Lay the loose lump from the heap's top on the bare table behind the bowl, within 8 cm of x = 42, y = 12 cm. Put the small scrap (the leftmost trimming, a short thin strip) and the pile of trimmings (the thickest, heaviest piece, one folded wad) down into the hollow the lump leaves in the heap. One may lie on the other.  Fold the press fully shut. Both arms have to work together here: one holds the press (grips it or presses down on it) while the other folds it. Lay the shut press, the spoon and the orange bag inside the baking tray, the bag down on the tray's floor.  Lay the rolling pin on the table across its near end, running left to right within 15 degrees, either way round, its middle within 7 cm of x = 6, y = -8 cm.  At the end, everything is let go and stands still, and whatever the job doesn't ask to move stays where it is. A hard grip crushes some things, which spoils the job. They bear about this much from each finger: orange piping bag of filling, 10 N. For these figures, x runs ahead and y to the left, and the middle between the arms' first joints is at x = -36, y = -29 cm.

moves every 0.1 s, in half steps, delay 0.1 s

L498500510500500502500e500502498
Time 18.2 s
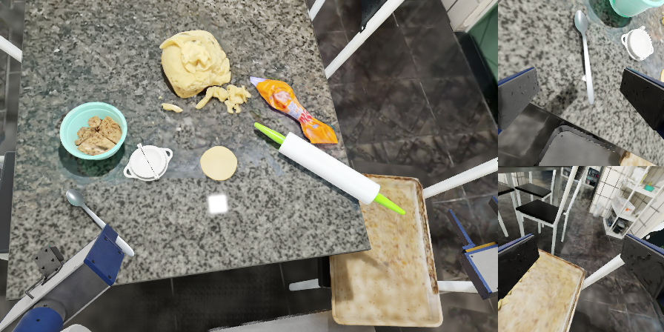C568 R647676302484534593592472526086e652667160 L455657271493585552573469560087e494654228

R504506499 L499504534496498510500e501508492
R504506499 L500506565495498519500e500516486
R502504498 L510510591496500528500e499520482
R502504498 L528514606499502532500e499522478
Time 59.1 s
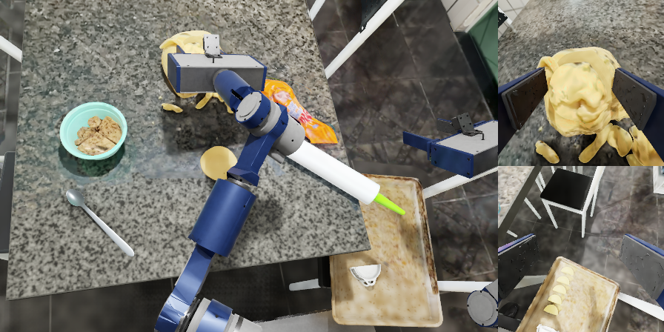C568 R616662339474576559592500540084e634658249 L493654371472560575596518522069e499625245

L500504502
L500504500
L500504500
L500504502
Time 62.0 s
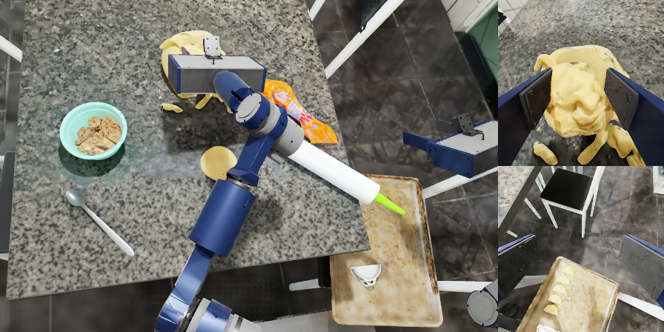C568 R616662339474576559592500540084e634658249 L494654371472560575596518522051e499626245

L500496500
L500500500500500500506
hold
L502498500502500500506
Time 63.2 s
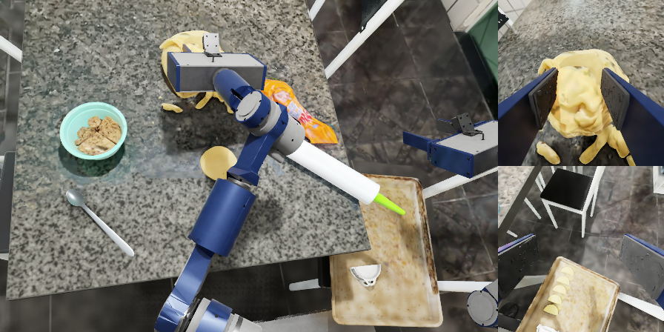C568 R616662339474576559592500540084e634658249 L493653371472560575596518522042e499625246

L500500500500500500506
hold
hold
L500500500500500500506
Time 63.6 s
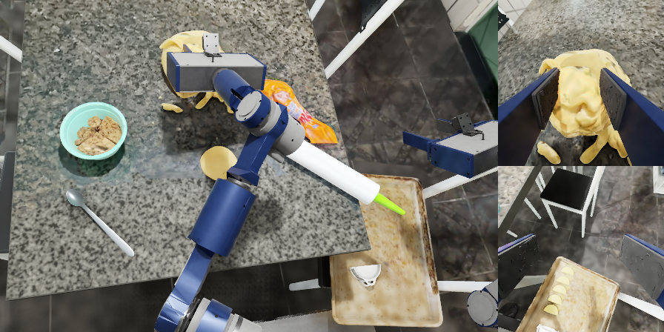C568 R616662339474576559592500540084e634658249 L493653371472560575596518522040e499625246

hold
hold
hold
L500500500500500500506
L500500500500500500540
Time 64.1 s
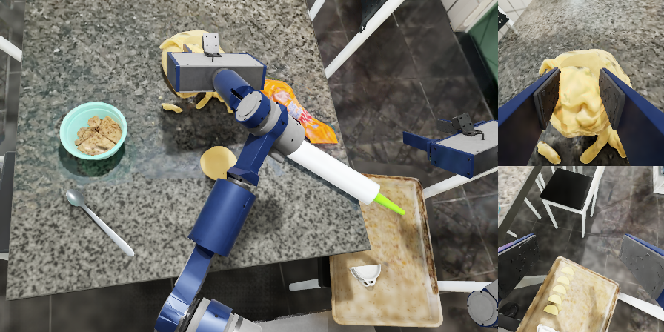C568 R616662339474576559592500540084e634658249 L493653371471560575596518522038e499625246

L500500500500500500540
L500500500500500500521
hold
hold
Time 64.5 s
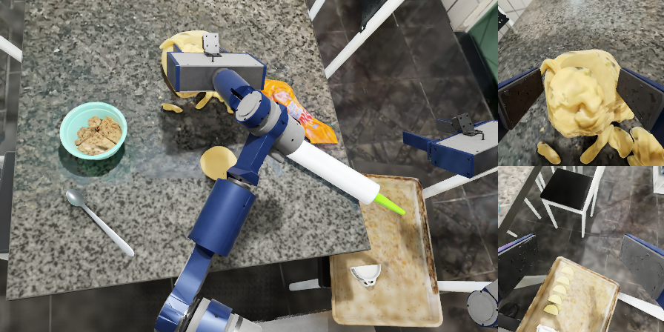C568 R616662339474576559592500540084e634658249 L493653371472560575596518522079e499625246

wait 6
L496494497500500500507
L494486497500500500507
L494490497505492497500
L494494497509484493500
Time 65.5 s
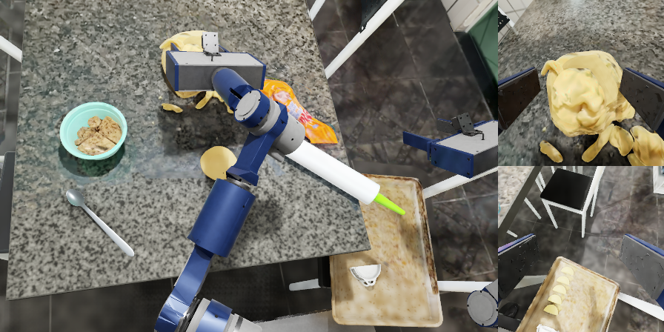C568 R616662339474576559592500540084e634658249 L492651371471559575596517523085e499626245

L497496495511480492500
L499496496513478492500
L497496495513478492500
L496496497513478492500
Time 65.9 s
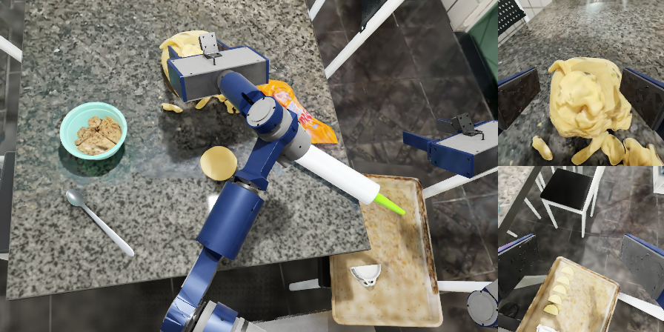C568 R616662339474576559592500540084e634658249 L491650370463554575592507539085e501626245

L498498498507488497500
hold
hold
hold
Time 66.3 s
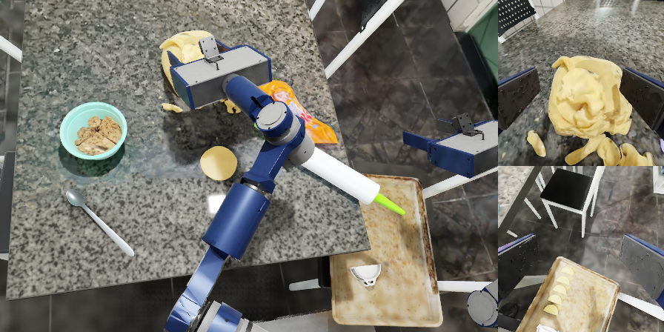C568 R616662339474576559592500540084e634658249 L491650369459553574588504546085e502624245

hold
L501502504497504504495
L501506506493506509495
L499504504493506509492
L501504504493508509492
L501502504495506507494
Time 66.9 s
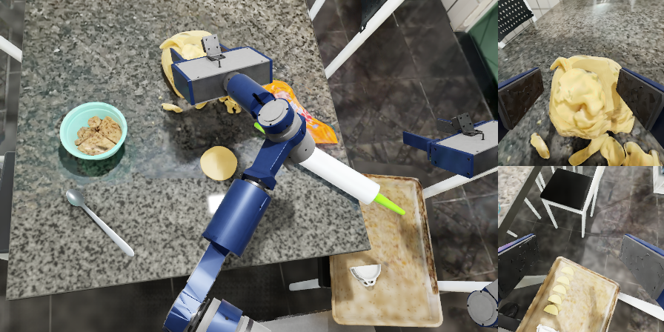C568 R616662339474576559592500540084e634658249 L492651370459554574590511542077e501622246

L500502502497502504492
L500504502498502502492
L500504502498502502492
L500504502498502502494
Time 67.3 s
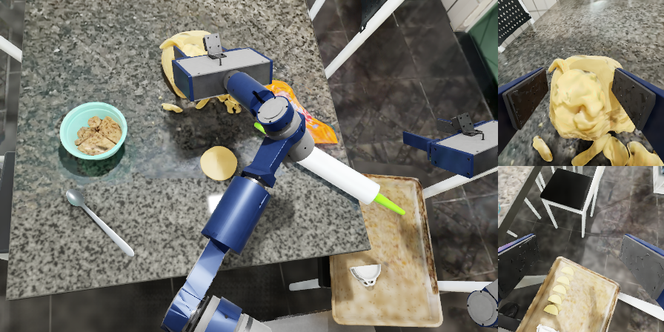C568 R616662339474576559592500540084e634658249 L492651371459554574591514540067e501621246

L500504502
L500504500500502502500
L500504500
L500506500
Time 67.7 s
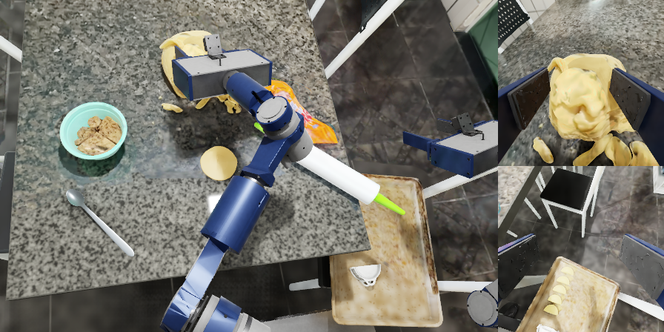C568 R616662339474576559592500540084e634658249 L492652371460554574591516538063e501621247

L500504502
L500506500
L498504500
L498502500
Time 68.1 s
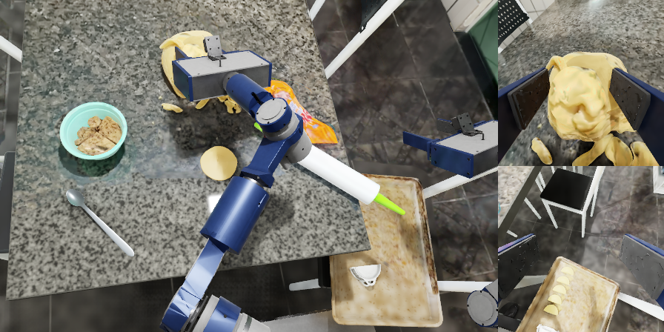C568 R616662339474576559592500540084e634658249 L492653371460554574591516538063e501621247

hold
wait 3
L500502500498500500495
L500504502498500500495
L498504502500500500494
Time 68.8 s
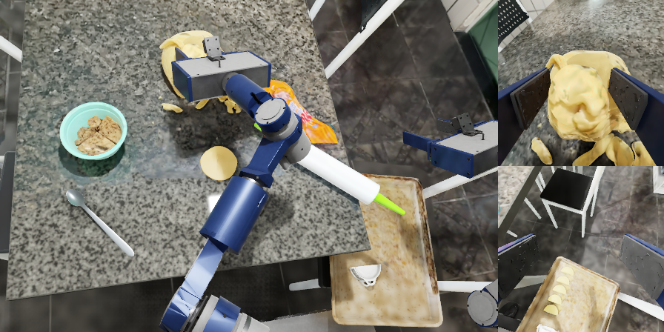C568 R616662339474576559592500540084e634658249 L492654371460555573591516538060e501621247

L498506500500500500495
L500506500
L500504500
L500502500500500500495
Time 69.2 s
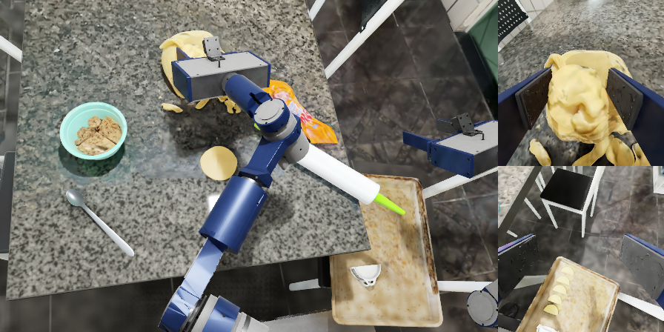C568 R616662339474576559592500540084e634658249 L491654372460554574591516538056e500621247

L500502500500500500495
L498502500500500500492
L498502500500498500492
L500500500500500500492
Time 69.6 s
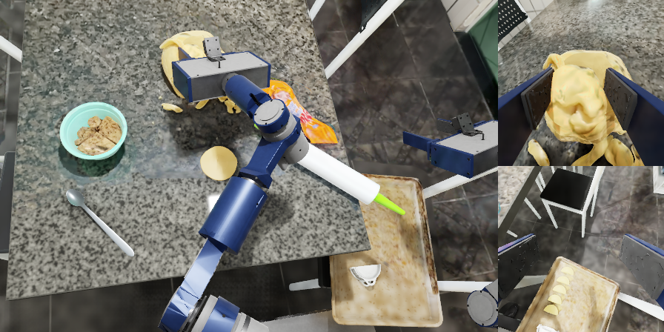C568 R616662339474576559592500540084e634658249 L492654372460554574591515538050e500621247

L500498500500500500492
L500502498500498500495
L500498500500500500492
L500500500500500500495
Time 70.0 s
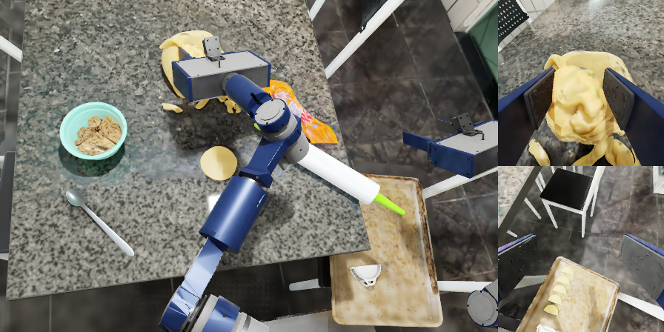C568 R616662339474576559592500540084e634658249 L491654372460554574591516538047e500621247

L500502500500500500495
L500500500500500500495
L500500500500500500506
hold
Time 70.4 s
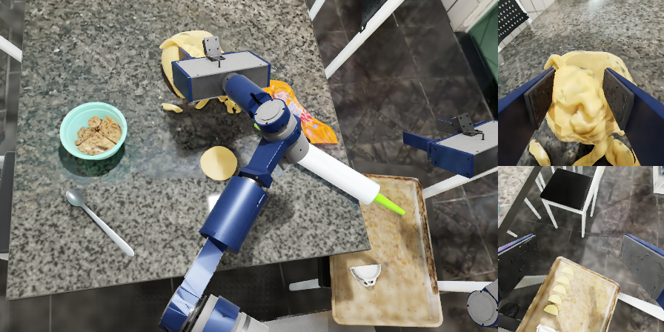C568 R616662339474576559592500540084e634658249 L491654372460554574591516538047e500621247

hold
L504496501
L506492503
L504494503
hold
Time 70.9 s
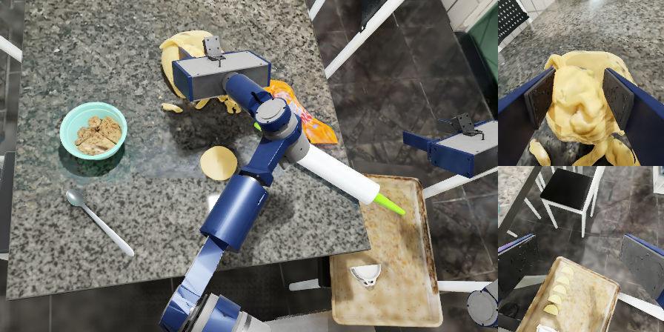C568 R616662339474576559592500540084e634658249 L491654372459554573591516538047e501620247

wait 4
L500498500
L500494500
L500492498
L500490498
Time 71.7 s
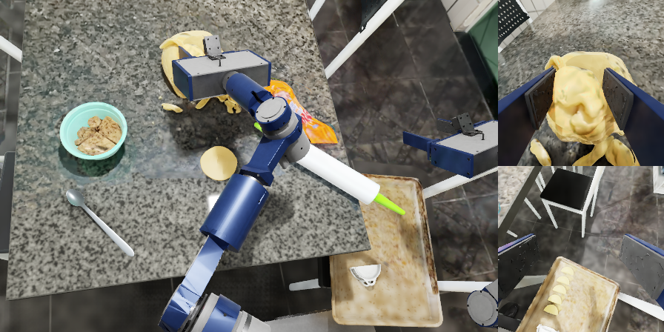C568 R616662339474576559592500540084e634658249 L491653372459554573591516538046e501619247

L500490500
L502488500500500500506
L500494498
L500500500500500500506
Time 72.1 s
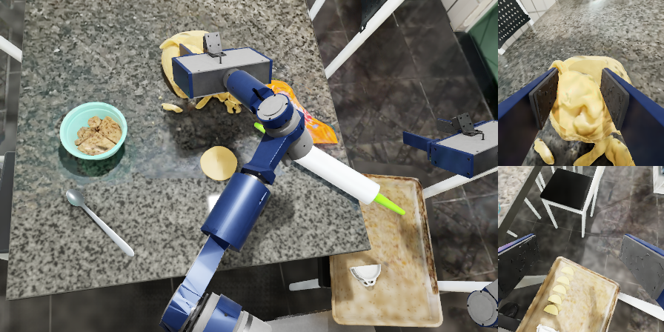C568 R616662339474576559592500540084e634658249 L492651372459554573591516538042e501619247

L500500500
L500498500500500500506
hold
L500500500500500500506
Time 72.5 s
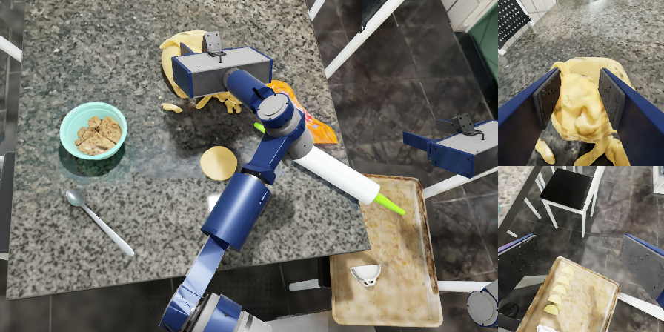C568 R616662339474576559592500540084e634658249 L491651371459554573591517539038e501619247

hold
L500500500500500500506
hold
L500500500500500500506
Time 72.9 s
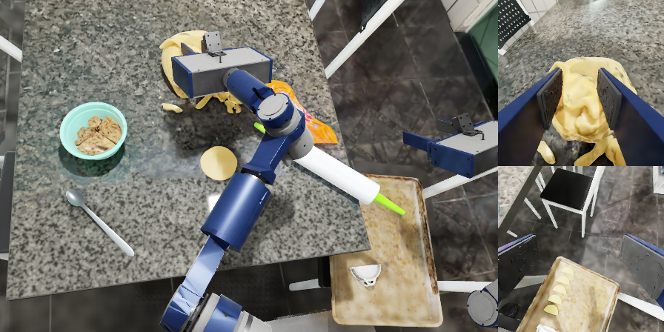C568 R616662339474576559592500540084e634658249 L491651371459554573591517539035e501619247

hold
L500500500500500500506
hold
hold
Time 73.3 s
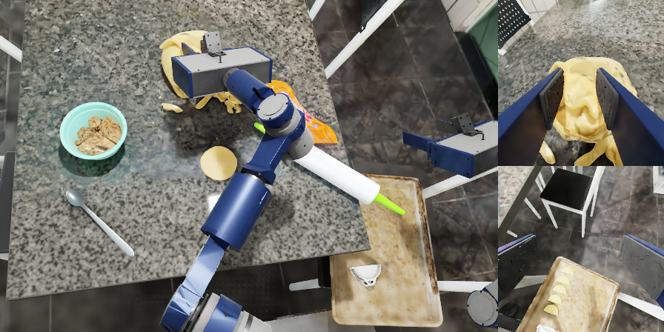C568 R616662339474576559592500540084e634658249 L491651371459554573591517539032e501619247

L500500500500500500506
L500500500500500500540
L500500500500500500540
L500500500500500500519
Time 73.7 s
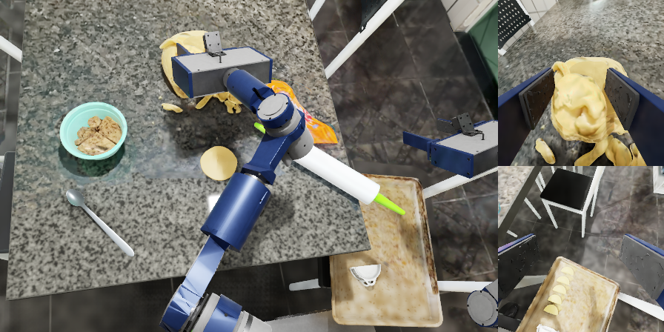C568 R616662339474576559592500540084e634658249 L491651371459554573591517539061e501619247

hold
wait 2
L501502496500502502500
L501506494497504504500
L501508492497504506500
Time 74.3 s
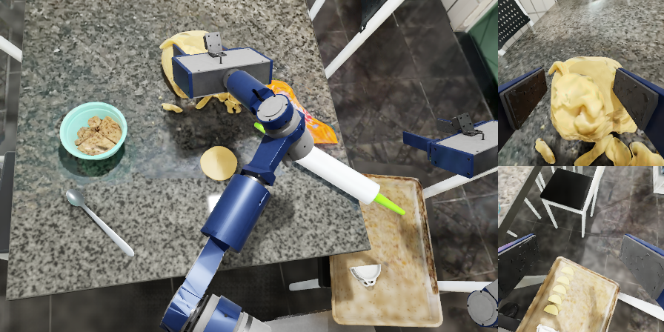C568 R616662339474576559592500540084e634658249 L492651371459554574591517537071e501620247

L501504494497504506500
L501506494
L501502496500502502500
L500504498
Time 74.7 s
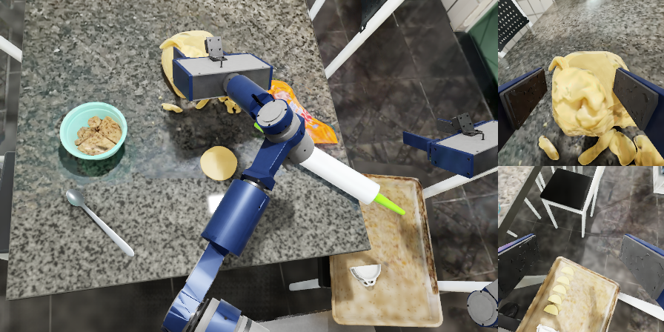C568 R616662339474576559592500540084e634658249 L492652370460554574591521535071e501623246

L500504498500502502500
L501504496499504504500
L501504496
L500506498498502502500
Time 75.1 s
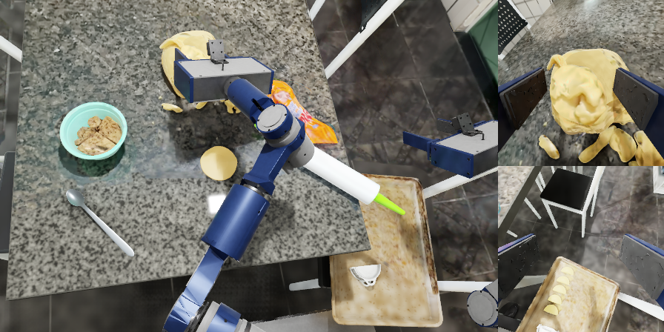C568 R616662339474576559592500540084e634658249 L493653369460554574592522533071e501626245

L500504498
L501502496500502502500
L500504498
L500506500
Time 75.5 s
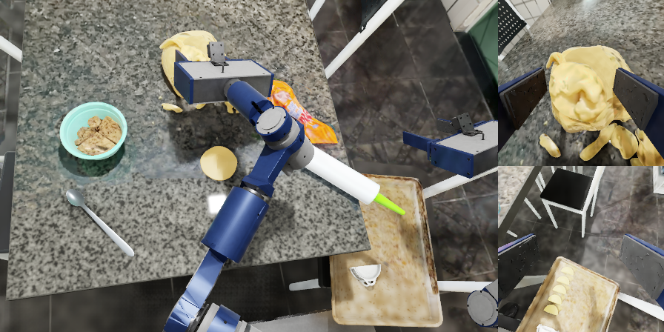C568 R616662339474576559592500540084e634658249 L493654369461554575592524531071e501627244

L500506500
L500504500
L500504500
hold
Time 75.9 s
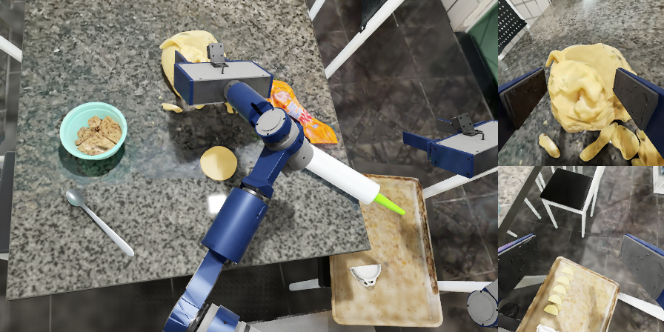C568 R616662339474576559592500540084e634658249 L493654369461554575592524531071e501627244

hold
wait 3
L498502500500500500495
L496504499500500500495
L498502500500500500492
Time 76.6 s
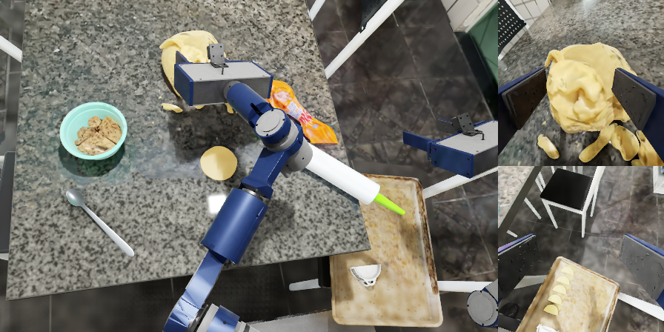C568 R616662339474576559592500540084e634658249 L493655369461553575592523531068e501628244

L498504500498500500492
L498504500500500500493
L498504500500500502495
L498506500
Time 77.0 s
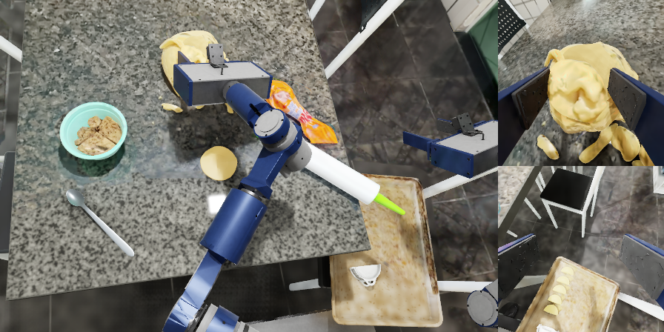C568 R616662339474576559592500540084e634658249 L493655369461553575592523531059e501628244

L498504500
L498504500500500500495
L500502500500500500495
L498502500500500500492
